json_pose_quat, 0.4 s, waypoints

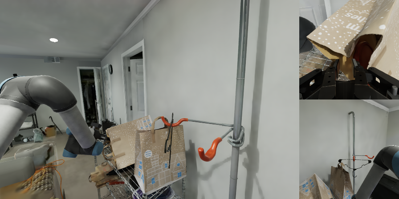R 465 513 90, 79 25 -56, 32 -95 3, 25. Camera 196 -427 525, 58 80 -15, 81 -59 -3
{"arm": {"position": [0.465, 0.513, 0.090], "rotation": [0.063, -0.871, -0.152, -0.463], "gripper": 0.025}}

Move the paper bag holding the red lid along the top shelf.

{"arm": {"position": [0.463, 0.480, 0.100], "rotation": [0.131, -0.862, -0.115, -0.475]}}
